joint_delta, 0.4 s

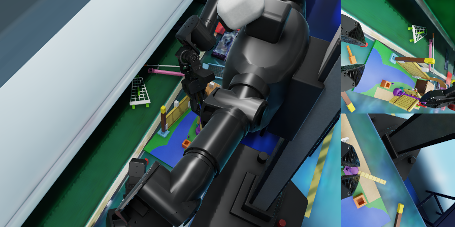R joints -75 -38 104 -128 -10 22 62, 165 9 157, -43 26 -86, 50 87 1, 12. L joints 6 108 -61 -104 47 -46 -25, 233 323 190, 25 -78 -58, -95 -31 0, 31. Camera -68 731 1265, 26 -50 -83, -89 -46 0

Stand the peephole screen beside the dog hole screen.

R509505509516511489493488 L500500500500500500500499
